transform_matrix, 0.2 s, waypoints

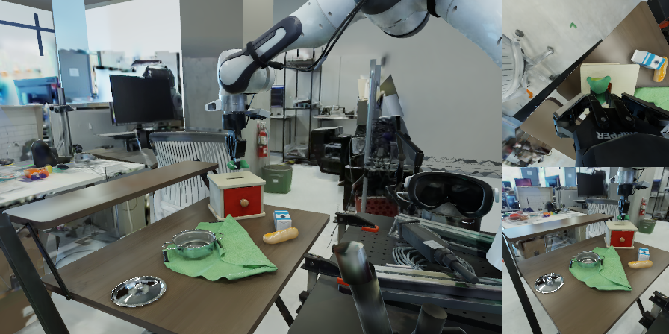R 715 -178 145, -4 0 -100, -77 64 3, 27. Camera 165 683 356, 49 -85 -21, -87 -50 0
matrix: -0.639 -0.769 -0.035 0.715 -0.769 0.639 -0.002 -0.178 0.024 0.026 -0.999 0.145; gripper: 0.027

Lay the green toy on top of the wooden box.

matrix: -0.633 -0.774 -0.007 0.725 -0.774 0.633 0.002 -0.176 0.003 0.006 -1.000 0.141; gripper: 0.000
